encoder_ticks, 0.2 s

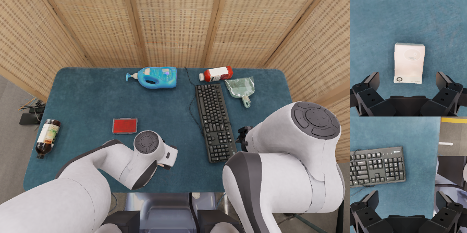R joints -1 -41 0 -155 -1 112 45, 322 -256 295, -2 -2 -100, -100 0 2, 85. L joints -11 4 -19 -156 3 159 31, 346 42 64, 0 0 -100, -95 31 0, 85. Camera 242 -33 864, 36 -1 -93, -1 -100 1
2042,1585,2048,289,2036,3327,2556,85,1919,2088,1834,276,2077,3860,2398,85

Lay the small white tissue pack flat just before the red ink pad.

2042,1585,2048,289,2036,3327,2556,85,1919,2089,1834,276,2077,3860,2398,85
